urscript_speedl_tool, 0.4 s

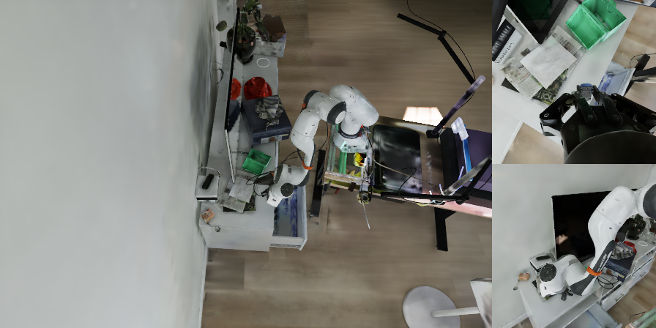R 131 1725 811, -21 89 40, 91 3 41, 34. Camera 2320, 0 87 50, 100 0 0

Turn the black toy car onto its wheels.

speedl(in_tool([-0.012, -0.003, 0.002, 0.31, 0.60, -0.24]), a=5)
rq_move(255)
